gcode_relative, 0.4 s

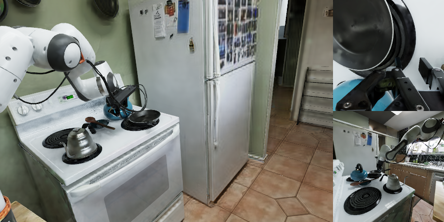R 746 237 100, 35 4 -94, -93 11 -34, 33. Camera -78 -605 555, 78 51 -37, 52 -85 -8

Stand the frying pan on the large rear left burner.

G91 G1 X10.5 Y-42.1 Z14.6 A-3.1 B-8.3 C1.3 S32.5
